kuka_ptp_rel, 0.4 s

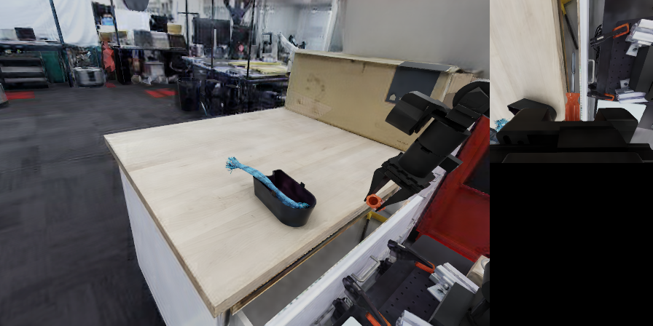R joints 7 71 67 -70 1 99, 249 74 99, 27 2 -96, -96 4 -27, 25. Camera 98 558 393, 69 -55 -48, -59 -80 8

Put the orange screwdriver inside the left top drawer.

PTP_REL {A1 -0.43, A2 1.38, A3 -12.80, A4 16.45, A5 -5.27, A6 1.75}
GRIP(0.0)
